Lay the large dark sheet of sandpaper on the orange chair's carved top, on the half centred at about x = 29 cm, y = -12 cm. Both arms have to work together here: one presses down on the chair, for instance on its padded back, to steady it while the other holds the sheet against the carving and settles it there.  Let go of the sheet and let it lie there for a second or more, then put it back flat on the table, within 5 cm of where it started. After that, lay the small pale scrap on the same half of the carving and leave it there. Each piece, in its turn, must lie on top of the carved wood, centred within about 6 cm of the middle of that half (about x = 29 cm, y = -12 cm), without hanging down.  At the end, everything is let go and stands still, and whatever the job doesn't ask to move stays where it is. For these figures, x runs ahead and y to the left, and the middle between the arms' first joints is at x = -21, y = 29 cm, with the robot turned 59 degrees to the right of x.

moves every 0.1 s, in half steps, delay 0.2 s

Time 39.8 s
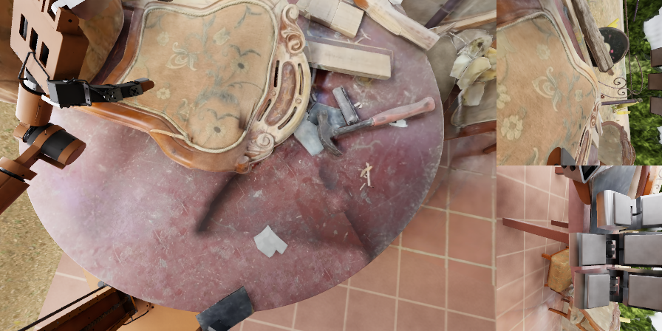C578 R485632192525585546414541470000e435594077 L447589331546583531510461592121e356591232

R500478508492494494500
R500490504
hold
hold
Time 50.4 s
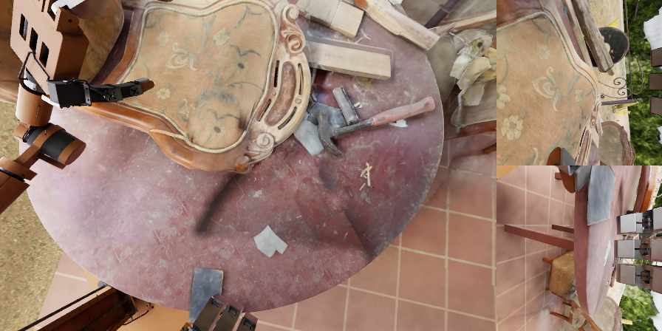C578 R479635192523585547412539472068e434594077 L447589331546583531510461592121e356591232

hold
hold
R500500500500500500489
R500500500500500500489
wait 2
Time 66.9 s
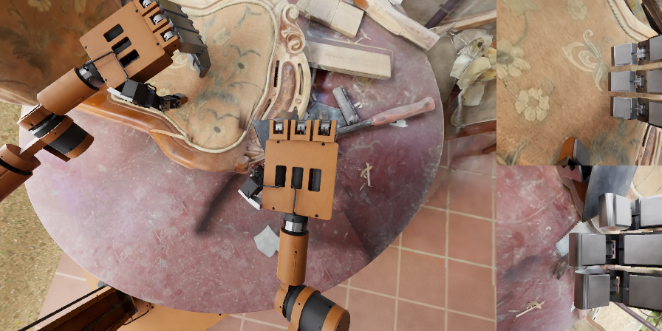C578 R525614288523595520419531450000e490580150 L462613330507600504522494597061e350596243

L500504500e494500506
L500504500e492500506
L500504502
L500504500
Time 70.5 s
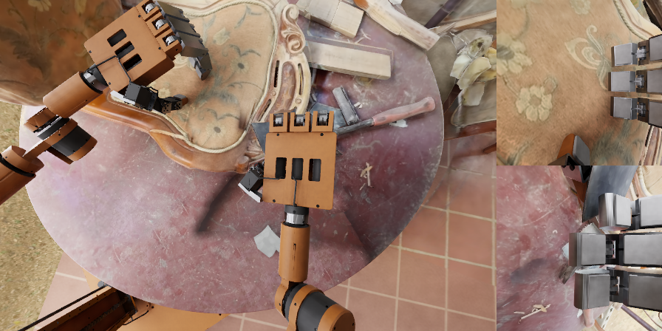C578 R525617288521597509419523447000e492580150 L462615330508600504522494597060e350596243

hold
hold
hold
hold
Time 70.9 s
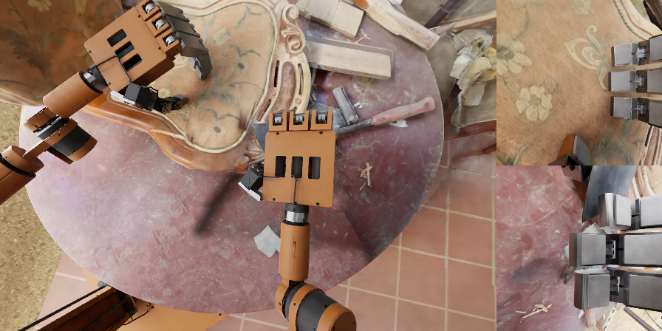C578 R525618288521597507419522446000e494579149 L462615330508600504522494597060e350596243

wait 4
R500502500
R500504500
R500504500
R500504500
R500504500
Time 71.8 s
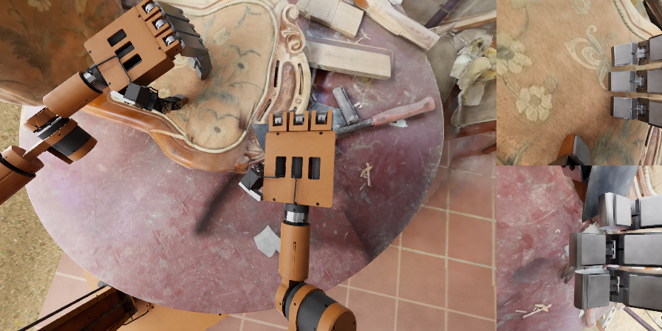C578 R525618288522597507419522446000e494579149 L462615330508600504522494597060e350596243

R500506500
R498506500
R498504500
R500504500
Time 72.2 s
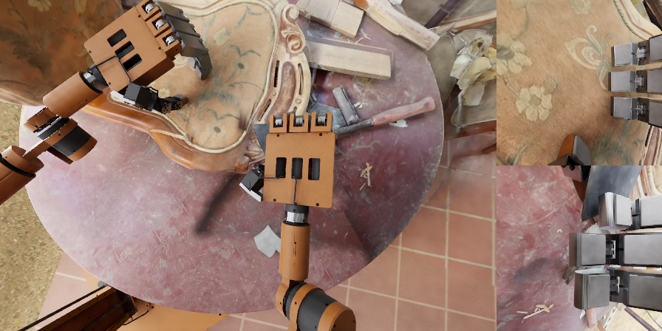C578 R525619288522597507419522446000e494579149 L462615330508600504522494597060e350596243

hold
hold
hold
hold
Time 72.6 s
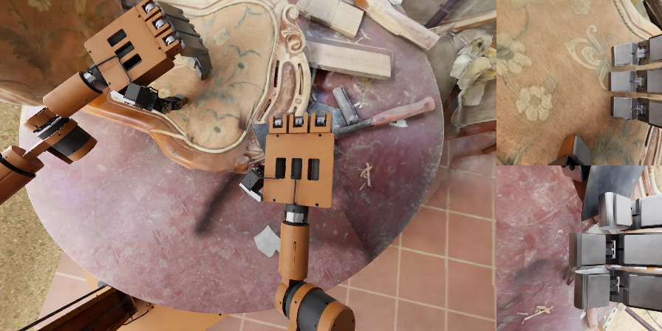C578 R525620288522597507419522446000e493579150 L462615330508600504522494597060e350596243

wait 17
R500494500504500500500
R500486500510500499500
R498484502512500499500
R498486502512500501500
R500486500512500501500
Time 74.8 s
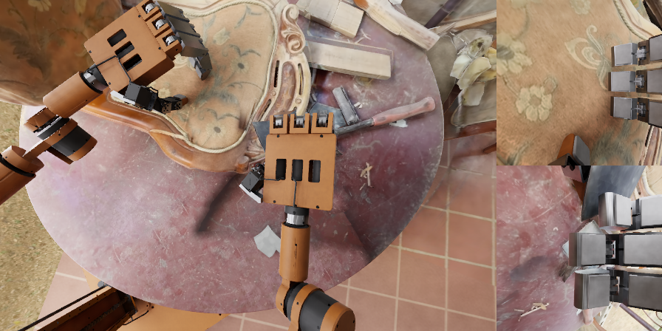C578 R526617288523597512419526447000e493579150 L462615330508600504522494597060e350596243

R498484500512500499500
R498494500506500500514
R498502500502500502509
R500506500500500500507
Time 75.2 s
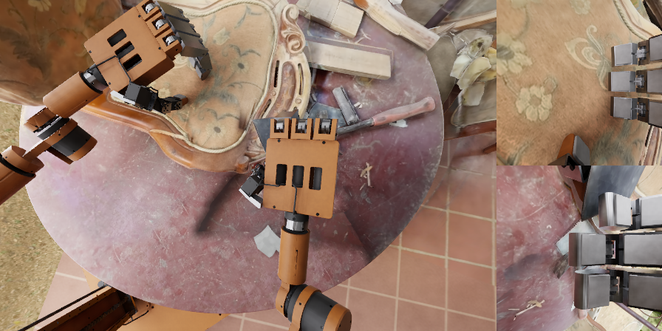C578 R526615288524595520419531449004e491580150 L462615330508600504522494597061e350596243

R500506502500500500507
R500504502500500500509
R500504500500500500510
R500506500500500500509
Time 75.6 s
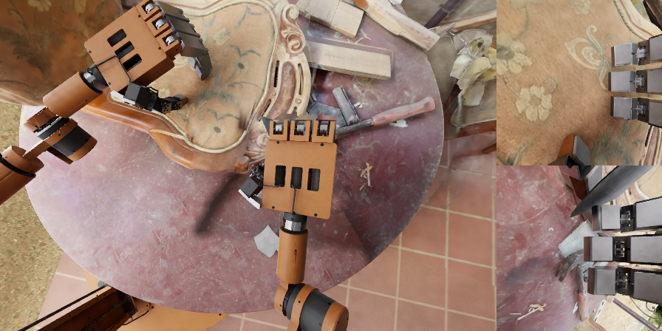C578 R525616288523595520419530450020e491579151 L462615330508600504522494597061e350596243

R500506500500500500509
R500504500500500500509
R498504500500500500509
R500502500500500500511
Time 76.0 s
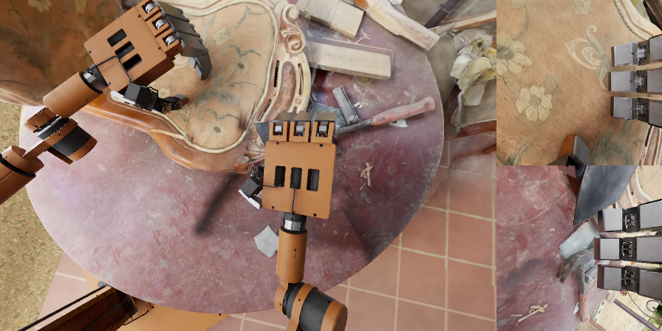C578 R525618288523595519419530450036e491579151 L462615330508600504522494597061e350596243

R500500500500500500511
hold
hold
hold
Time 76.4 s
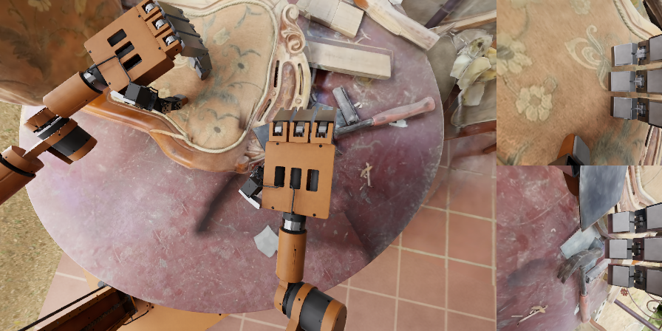C578 R525618288523595519419530450051e491579152 L462615330508600504522494597061e350596243

hold
R500498502502500500511
R500496504500500500511
R498496504500500500511
R500498504500500500510
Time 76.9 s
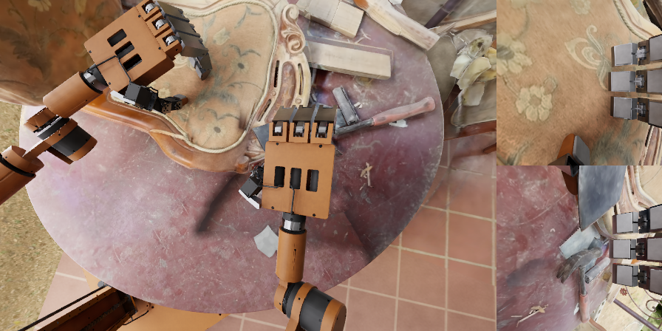C578 R525618289523595520419530450060e491578152 L462615330508600504522494597061e350596243

R500496504500500500510
R500496504500500500508
R500500502
R500502498
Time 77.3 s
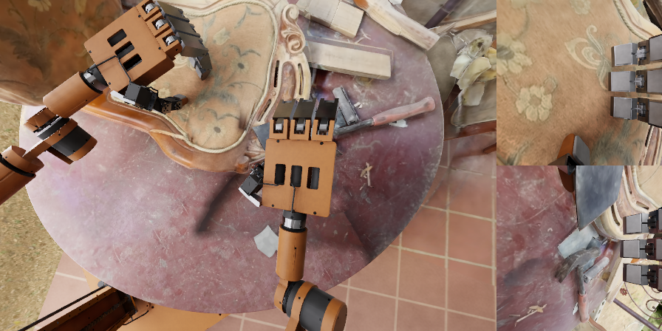C578 R525617289523595520419530450078e491578152 L462615330508600504522494597061e350596243

R500504496
R500504496
R500504496
R500504496
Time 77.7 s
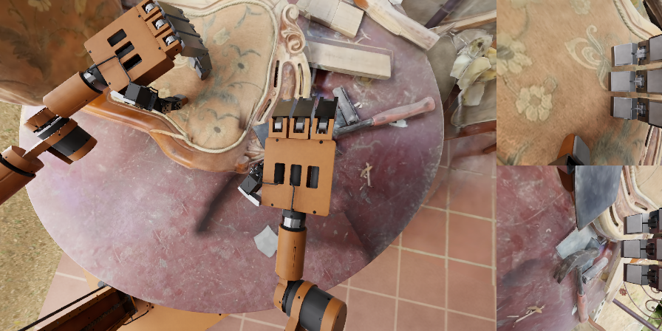C578 R525617289523595520419530450078e491578152 L462615330508600504522494597061e350596243

R500504496
R500502496
R498502498
R500502498
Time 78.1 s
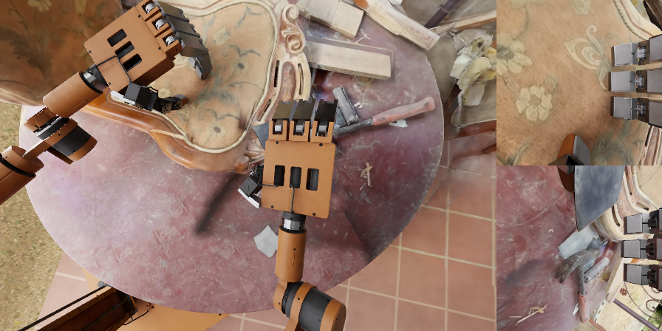C578 R525617289523595520419530450078e491579152 L462615330508600504522494597061e350596243

Re510500497
hold
hold
hold
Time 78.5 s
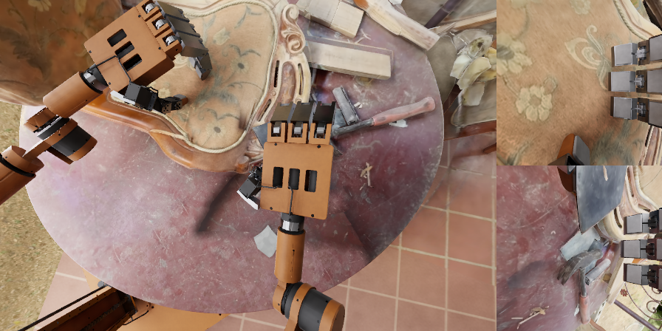C578 R524618288523595520419530449078e491579151 L462615330508600504522494597061e350596243

hold
hold
hold
hold
